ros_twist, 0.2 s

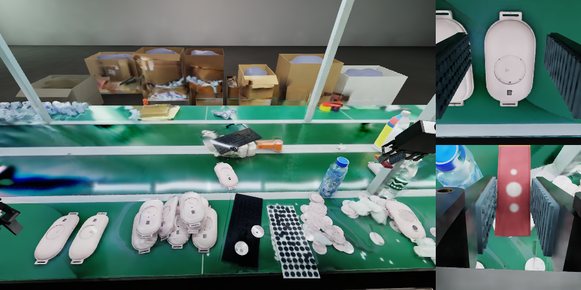R 602 -594 301, 43 -12 -89, -28 -96 0, 24. L 389 608 210, -1 0 -100, -3 100 0, 51. Base. Camera 107 0 736, 80 0 -61, 0 -100 1

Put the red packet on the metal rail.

right_twist: {linear: {x: 0.000, y: 0.000, z: 0.000}, angular: {x: 0.00, y: 0.00, z: 0.00}}
right_gripper: {position: 0.009}
left_twist: {linear: {x: 0.000, y: 0.000, z: 0.000}, angular: {x: 0.00, y: 0.00, z: 0.00}}
left_gripper: {position: 0.053}
cmd_vel: {linear: {x: 0.047, y: -0.013}, angular: {z: 0.00}}
